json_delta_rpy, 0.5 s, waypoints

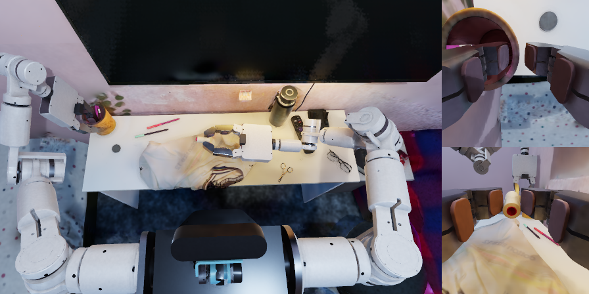R 461 50 176, 8 99 9, 100 -8 1, 26. L 568 545 109, 3 -14 -99, -100 2 -4, 35. Camera 41 -1 1181, 36 -2 -93, -3 -100 0

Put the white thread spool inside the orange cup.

{"right": {"position": {"x": -2.9, "y": 2.4, "z": 0.9}, "rotation": {"roll": -0.3, "pitch": 0.0, "yaw": 0.0}, "grip": 0.25}, "left": {"position": {"x": 0.7, "y": -2.2, "z": 32.2}, "rotation": {"roll": 0.0, "pitch": -0.1, "yaw": 0.0}, "grip": 0.39}}
